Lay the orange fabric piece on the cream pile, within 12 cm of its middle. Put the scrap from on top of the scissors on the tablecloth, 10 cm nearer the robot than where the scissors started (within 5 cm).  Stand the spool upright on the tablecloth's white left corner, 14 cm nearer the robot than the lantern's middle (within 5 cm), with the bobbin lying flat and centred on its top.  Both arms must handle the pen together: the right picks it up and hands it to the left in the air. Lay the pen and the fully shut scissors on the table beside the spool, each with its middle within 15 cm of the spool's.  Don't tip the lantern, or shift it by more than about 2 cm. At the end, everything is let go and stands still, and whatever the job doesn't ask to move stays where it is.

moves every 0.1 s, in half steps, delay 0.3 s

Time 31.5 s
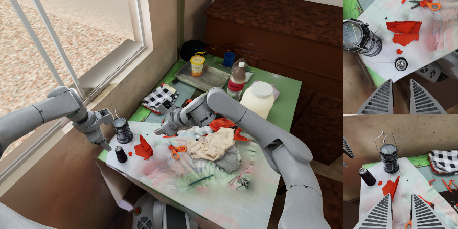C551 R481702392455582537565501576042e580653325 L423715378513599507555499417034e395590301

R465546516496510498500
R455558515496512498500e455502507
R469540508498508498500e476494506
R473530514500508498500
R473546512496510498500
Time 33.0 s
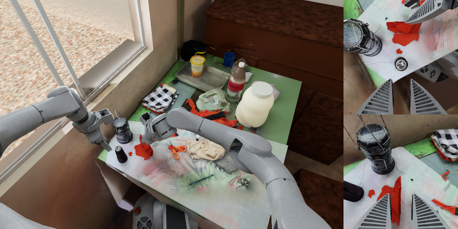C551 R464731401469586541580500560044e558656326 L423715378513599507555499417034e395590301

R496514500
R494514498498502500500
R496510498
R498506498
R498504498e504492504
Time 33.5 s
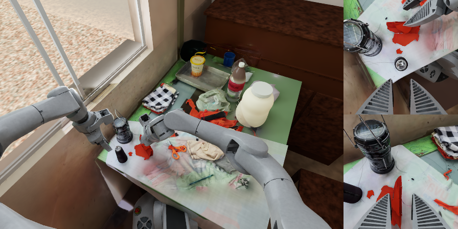C551 R463734401470586541581500559044e556657326 L423715378513599507555499417034e395590301

R500504498
R500496502
R498498500
hold
hold
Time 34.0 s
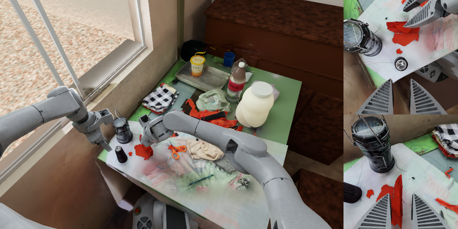C551 R463735401471587540581500559044e556656326 L423715378513599507555499417034e395590301

hold
hold
hold
R498524502
R496544504
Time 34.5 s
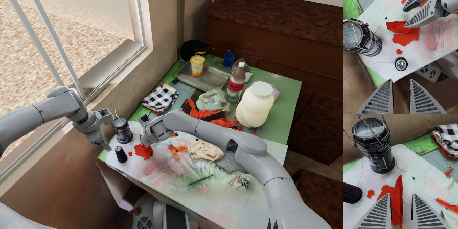C551 R463735401470587540581500559044e556656326 L423715378513599507555499417034e395590301

R496552504
R496554500
R498548500
R500540498
R500522498502500498460
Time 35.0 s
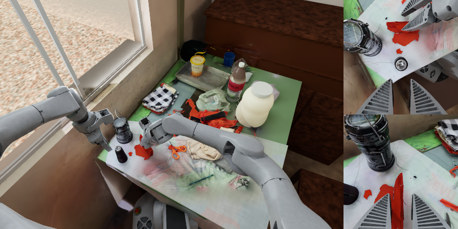C551 R462742402470587540581501559044e554658325 L423715378513599507555499417034e395590301

R500510498500500498460
R502504500500500498475
R504504500500500498491
R504504500500500500491
R504504500500500500491
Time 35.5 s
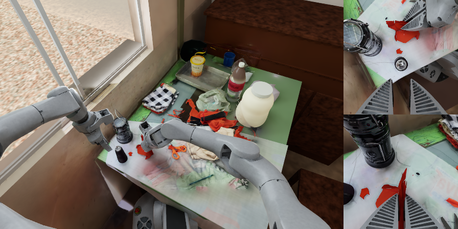C551 R461748401470587540581500559010e553660324 L423715378513599507555499417034e395590301

R506492498
R506480498
R508462497
R508446499500500498493
R506464502502500498493e504498502
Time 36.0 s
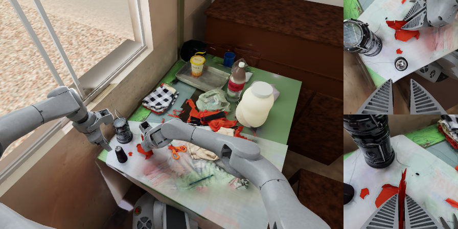C551 R462747401470586541581500559009e553660324 L423715378513599507555499417034e395590301

R502486504502500500493e498506496
R504504498
R504504498
R504500502
R504500502
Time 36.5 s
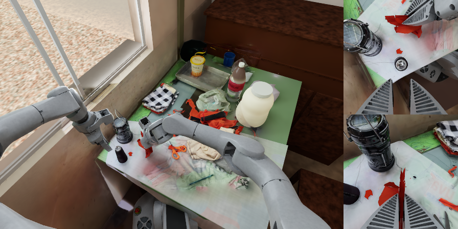C551 R462740401471586541581500558008e554659325 L423715378513599507555499417034e395590301

hold
hold
hold
hold
hold
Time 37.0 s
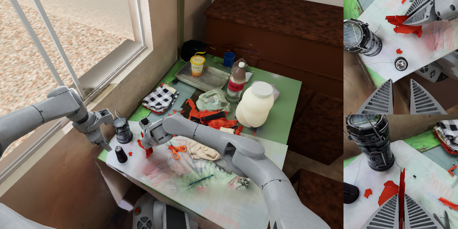C551 R463740401471587541581500558008e555659325 L423715378513599507555499417034e395590301

hold
R504470498
R510438495
R513410491502502502493
R517394493
R527392492504502502493
R534390494
R559410494502502504493
R584412510504506504493e607422517
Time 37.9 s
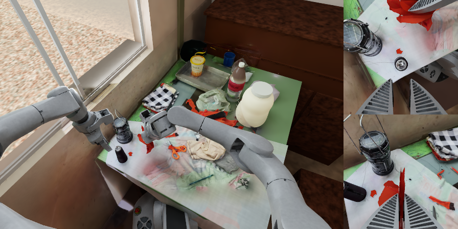C551 R466721399471586542582500557008e561655327 L423715378513599507555499417034e395590301

R590448508500506504493e598444501
R582470510
R580488502498502504493
R548496495
R548500495e553468486
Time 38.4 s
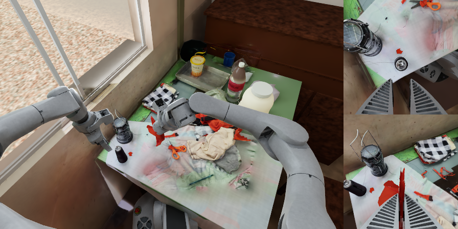C551 R482703397469585543583502555008e580641330 L423715378513599507555499417034e395590301

R559502492496502504493e564464480
R576486507500504504493
R550494503
R552500500498502502493
R562496498
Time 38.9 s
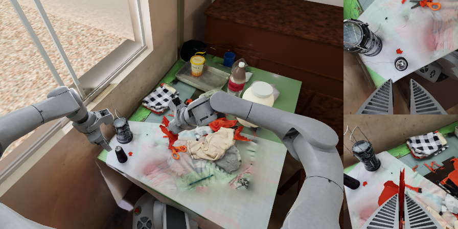C551 R497703397467585542583505555008e595637326 L423715378513599507555499417034e395590301

R578498501498502502493
R550502497
R550502497498502502493
R560500496
R578500499498502504493
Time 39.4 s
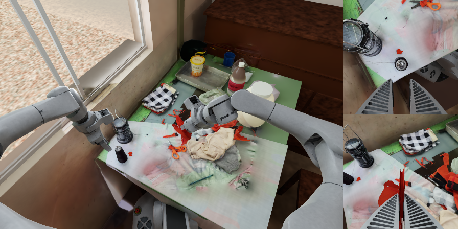C551 R512702397466585541584507554008e606635319 L423715378513599507555499417034e395590301

R550502497
R552506500
R560508498498500502493
R576510499498502504493
R548508499
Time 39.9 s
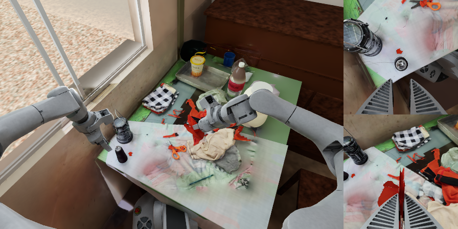C551 R525702397464584541584510553007e615634311 L423715378513599507555499417034e395590301

R546518503496502504493
R554526506493500508493
R570534509491502509493
R544522505494502506493
R536530506491502507493
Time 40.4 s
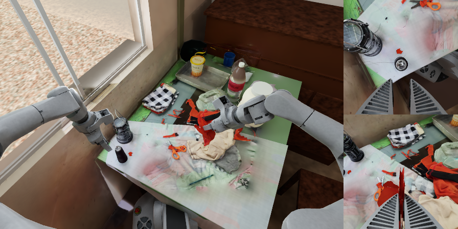C551 R538704397461584539583514553007e620633304 L423715378513599507555499417034e395590301

R539544511489500511493
R549556513489502513493
R526536508493502510493
R523538510493500510493e489524507
R527548514491498511493e481530515
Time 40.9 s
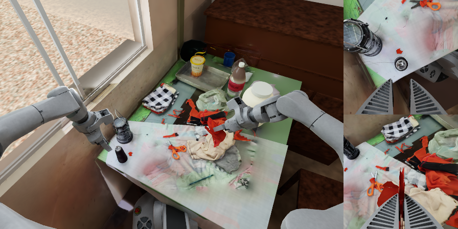C551 R550711400456583534582522552007e622635301 L423715378513599507555499417034e395590301

R531558510489500511493
R519542509491500509493
R515534509493500508493
R511528509496500506493
R510522507498500506493
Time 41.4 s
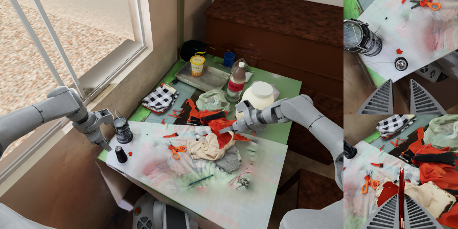C551 R559723403448581528580534550007e619640303 L423715378513599507555499417034e395590301

R508518505
R508518505498500504493
R504514502
R504512502498500502493
R504512500
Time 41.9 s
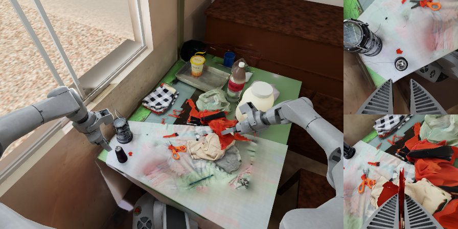C551 R563728405444579525578539548007e616643306 L423715378513599507555499417034e395590301

R502512502498500502493
R502512502
R500508502
R500504500498498502525
R498502498498498502525
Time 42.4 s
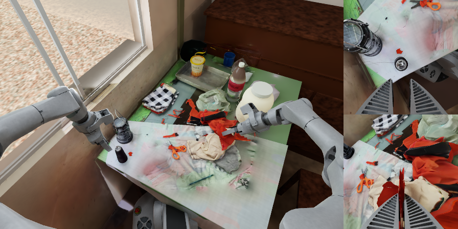C551 R564731406443579524578541547007e614644307 L423715378513599507555499417034e395590301

R498498502500500500519
R496498502
R496498502
R496498502
R498498500
